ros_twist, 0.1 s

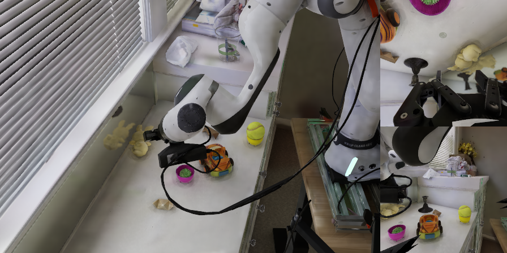R 613 52 116, 30 -62 -72, 92 39 5, 71. Camera 477 1007 959, 4 -77 -64, -100 -5 0

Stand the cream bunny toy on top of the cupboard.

twist: {linear: {x: 0.074, y: 0.009, z: -0.034}, angular: {x: -0.02, y: -0.04, z: -0.17}}
gripper: {position: 0.071}
